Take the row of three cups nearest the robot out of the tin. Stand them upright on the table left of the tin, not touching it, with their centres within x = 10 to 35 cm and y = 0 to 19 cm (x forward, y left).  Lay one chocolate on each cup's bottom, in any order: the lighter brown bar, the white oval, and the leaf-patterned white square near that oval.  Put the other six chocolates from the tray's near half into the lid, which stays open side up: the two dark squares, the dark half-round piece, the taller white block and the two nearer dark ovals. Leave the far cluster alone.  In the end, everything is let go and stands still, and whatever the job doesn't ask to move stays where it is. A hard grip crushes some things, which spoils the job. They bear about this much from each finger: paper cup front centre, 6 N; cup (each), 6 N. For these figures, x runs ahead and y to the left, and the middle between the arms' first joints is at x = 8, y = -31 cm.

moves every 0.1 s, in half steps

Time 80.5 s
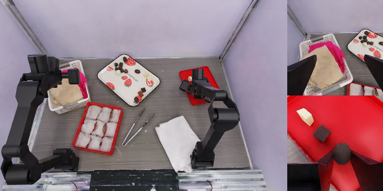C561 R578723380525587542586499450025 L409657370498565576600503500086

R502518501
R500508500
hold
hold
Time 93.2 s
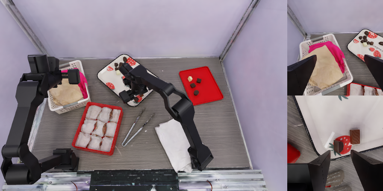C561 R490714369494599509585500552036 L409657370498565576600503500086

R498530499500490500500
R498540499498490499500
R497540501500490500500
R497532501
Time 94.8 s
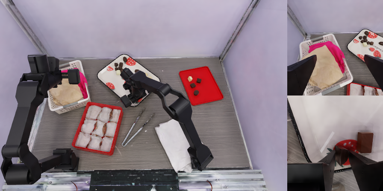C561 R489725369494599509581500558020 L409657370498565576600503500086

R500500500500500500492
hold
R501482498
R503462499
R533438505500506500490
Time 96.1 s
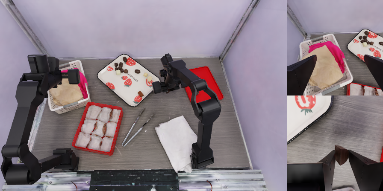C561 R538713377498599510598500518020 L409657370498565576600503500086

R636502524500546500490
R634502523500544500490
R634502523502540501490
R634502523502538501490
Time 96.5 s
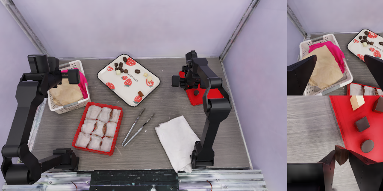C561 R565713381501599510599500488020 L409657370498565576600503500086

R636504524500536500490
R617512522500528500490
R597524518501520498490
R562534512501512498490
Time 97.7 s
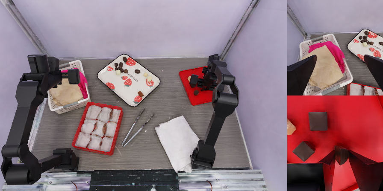C561 R590725386503600509595500468019 L409657370498565576600503500086

hold
R500498500500500500523
R500496500500502500523
R500496500502502501518
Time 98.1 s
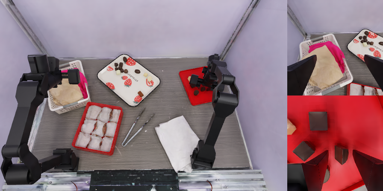C561 R590725386503600509595500468044 L409657370498565576600503500086

hold
hold
hold
hold
R500480500
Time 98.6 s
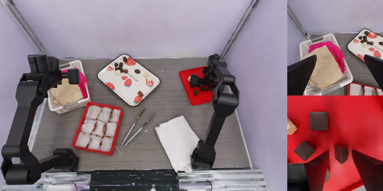C561 R590724386503599510595500468041 L409657370498565576600503500086

R499456502
R456442516505488498500
R413442530511476496500
R376460540516458494500
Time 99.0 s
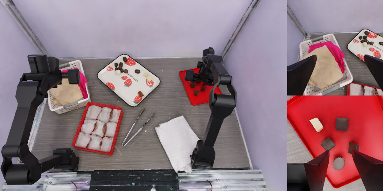C561 R578714390503599515598500479041 L409657370498565576600503500086

R367476545520450494500
R363490545524440495500
R362492547527434499500
R364496543530428502500
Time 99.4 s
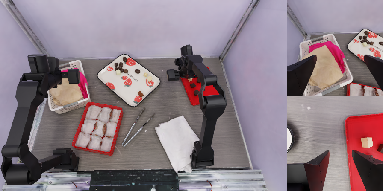C561 R551712399495595531598498520041 L409657370498565576600503500086

R361494544531426505500
R361494544529428508500
R361494544526428511500
R359494543522434514500
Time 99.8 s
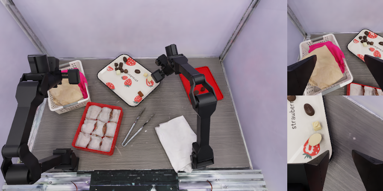C561 R523711408470586540576497565041 L409657370498565576600503500086

R359494543521438516500
R369500541515450515500
R376506540510458513500
R413512530506476507500
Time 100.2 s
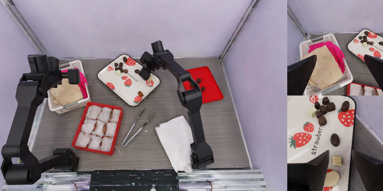C561 R498712417449579534552496585041 L409657370498565576600503500086

R445518517503488503500
R479514508
R494504504
hold
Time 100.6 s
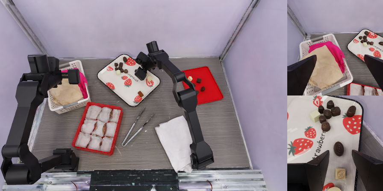C561 R493714418447578533549496587041 L409657370498565576600503500086

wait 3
R496512505500498500500
R490526509500494500500
R486536511500494500500
R485536509500494500500
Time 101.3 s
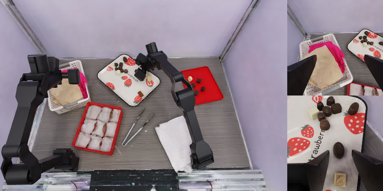C561 R492720420446578532547496588041 L409657370498565576600503500086

R488528508
R491520507
R494514504
R494512504
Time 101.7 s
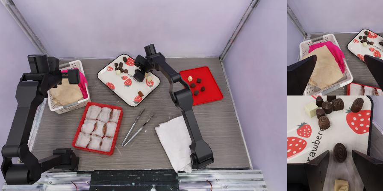C561 R490724421445578531545497589041 L409657370498565576600503500086

R497506503
hold
hold
hold
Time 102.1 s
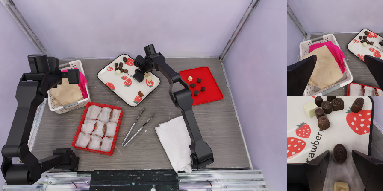C561 R489724421445578531545497589041 L409657370498565576600503500086

R498502499500500500476
R500502500500502500476
R500502500500500500488
R501502498500500500495
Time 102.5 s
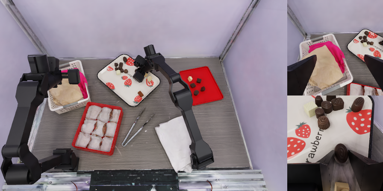C561 R489724421446578531546496589023 L409657370498565576600503500086

R500500500502500501495
R500502500500500500495
R498500499500500500505
hold
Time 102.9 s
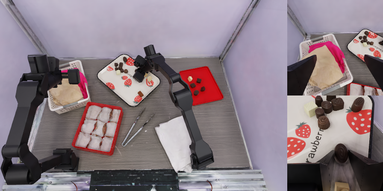C561 R489724421445578531546496589023 L409657370498565576600503500086

hold
hold
hold
R501482498
R501460498
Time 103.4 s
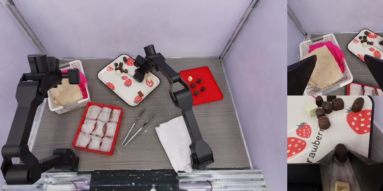C561 R489723421446578531546497589023 L409657370498565576600503500086

R534436497501504498500
R568424499503508499500
R608452497500514500500
R632482496500520500500
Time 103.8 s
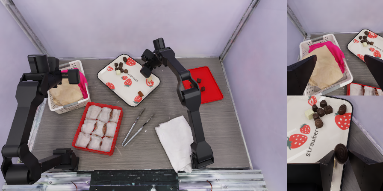C561 R505711420448578535552496585023 L409657370498565576600503500086

R638504493500524500500
R641504496500528500500
R639502497502530501500
R639502495500532500500
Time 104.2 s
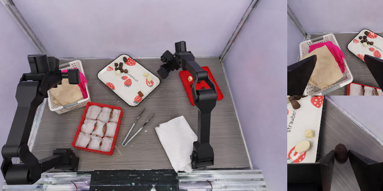C561 R533712419456578544567496574023 L409657370498565576600503500086

R641502496500534500500
R641502496500534500500
R641502496502532501500
R640502493500532500500
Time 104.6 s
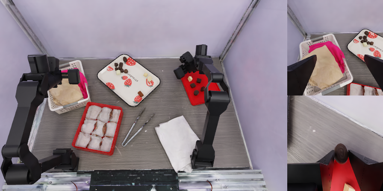C561 R561713418467578553583497556023 L409657370498565576600503500086

R642502494501530498500
R642502494501528498500
R624512495501520498500
R606524496500516500500
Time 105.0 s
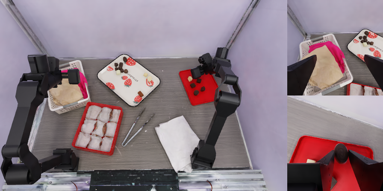C561 R587714416477578558591496541023 L409657370498565576600503500086

R568534499500510500500
R543538501502506501500
R517534501
R509528500
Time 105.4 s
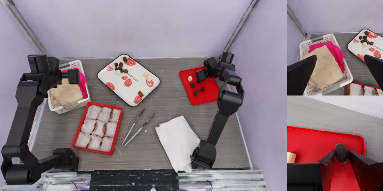C561 R595722416479578559593497537023 L409657370498565576600503500086

R504520502
R501516503
R500508500
hold
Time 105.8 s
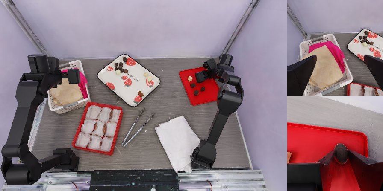C561 R595725416479578559593497537023 L409657370498565576600503500086

hold
hold
hold
R501496503501502498528
R500496500500502500528
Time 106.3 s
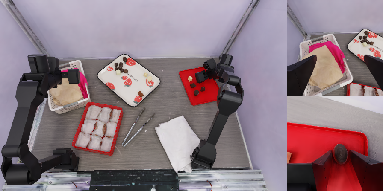C561 R595724416479578559593496537042 L409657370498565576600503500086

R500496500500500500519
hold
hold
hold
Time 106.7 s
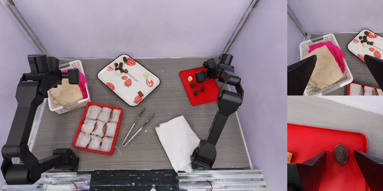C561 R595724416479578559593496537050 L409657370498565576600503500086

hold
R502480501
R500462500
R495426481
R491404461
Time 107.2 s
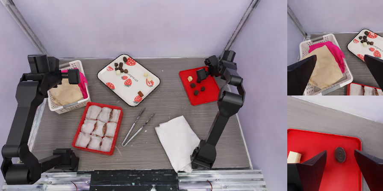C561 R594714414479578560593496537050 L409657370498565576600503500086

R486402442
R485412430
R486440442
R491462461
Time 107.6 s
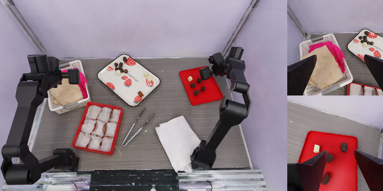C561 R592697403480578560593496537050 L409657370498565576600503500086

R495484482
R499496493
hold
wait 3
L507510483496502498500
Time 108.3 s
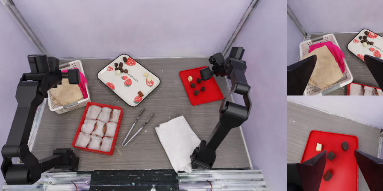C561 R592696402479578560593496537050 L409657370498565576600503500086

L514520467494502499500
L531542435483508499500
L540558408471512496500
L544566393460516496500
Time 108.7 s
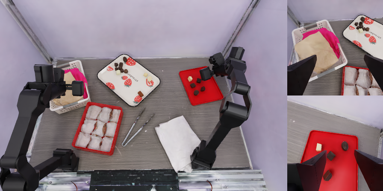C561 R592696402480578560593496537050 L415666356503575566600501494086

L547570387453518497500
L548570384451518498500
L549570382451516498500
L545564391458512497500
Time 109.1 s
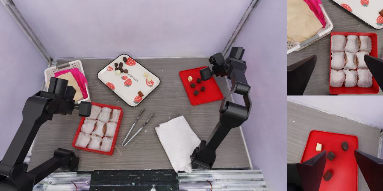C561 R592696402480578560593496537050 L425679333511592537598495483086

L542562398466510498500
L530544426478508499500
L519528452489504500500
L508514477
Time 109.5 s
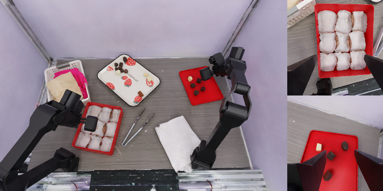C561 R592696402480578560593496537050 L431687320513596524597492479086

L501504492
hold
hold
hold
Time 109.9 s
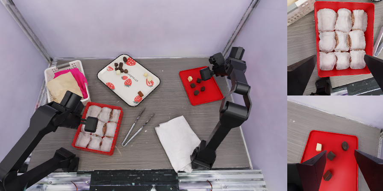C561 R592696402480578560593496537050 L431687319513596524598492480086

hold
L501524492494500498460
L503548484486502496460
L503590468468504488460
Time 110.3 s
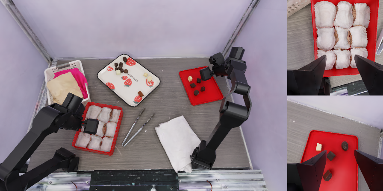C561 R592696402479578560593496537050 L431694317515597517597489480040

L503616458453506482464
L503600462463504486486
L504566476480502491493
L502530490492500499506
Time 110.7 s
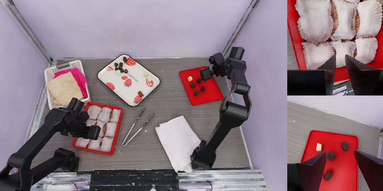C561 R592696402479578560593496537050 L431711311523597496595477481016

L500510496
hold
hold
hold
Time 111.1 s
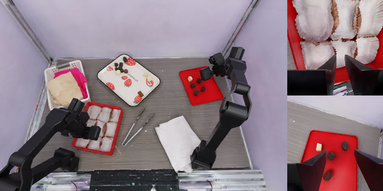C561 R592696402479578560593496537050 L431711310523597495595476482015

hold
L500514496
L498528488
L498536484
L498538484
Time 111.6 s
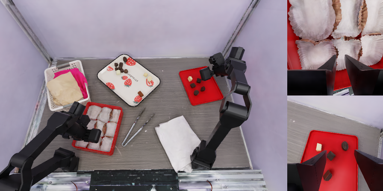C561 R592696402479578560593496537050 L431717308523597495595476481015

L498532488
L498524490
L499516493
L499514493
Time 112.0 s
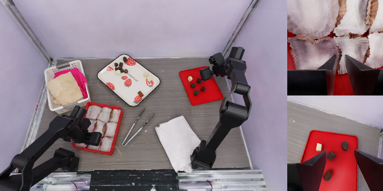C561 R592696402479578560593496537050 L431721306523597495595476481015

L501506498
hold
hold
hold
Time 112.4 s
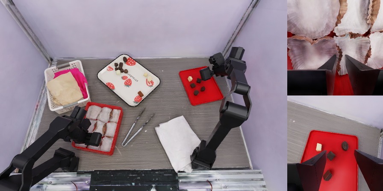C561 R592696401479578560593496537050 L431722306523597495595476481015

hold
L498500499498500499490
L497498501501500498490
hold
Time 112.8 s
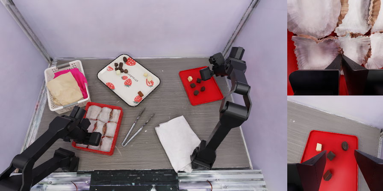C561 R592696401479578560593496537050 L430721306524597495595476482001

hold
hold
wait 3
L500488500
L500478500
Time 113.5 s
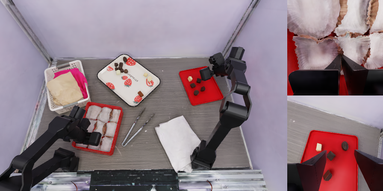C561 R592696401479578560593496537050 L430720307524597496595476481001

L502454505
L503438503
L501430503
L501432503
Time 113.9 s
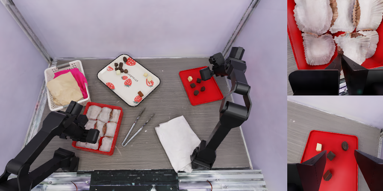C561 R592696401479578560593496537050 L431708307524597495595476481001

L501460503
L501486503
hold
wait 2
L491492500
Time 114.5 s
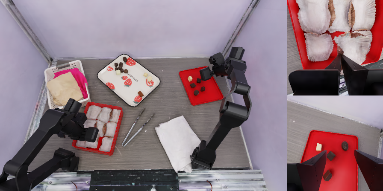C561 R592696401479578560593496537050 L430705307524597496595476481001

L482484501
L455484504
L431490509500498500500
L406498511499496497500
